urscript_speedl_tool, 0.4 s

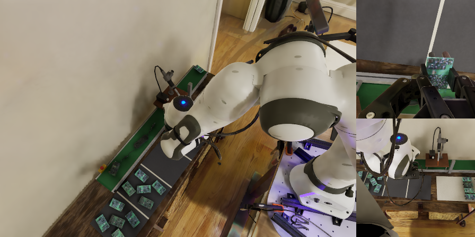R -43 903 433, -18 98 10, -48 0 -88, 32. Camera 993, 0 86 51, 100 0 0

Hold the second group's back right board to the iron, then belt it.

speedl(in_tool([0.024, -0.143, -0.023, 0.03, 0.00, 0.16]), a=5)
rq_move(255)
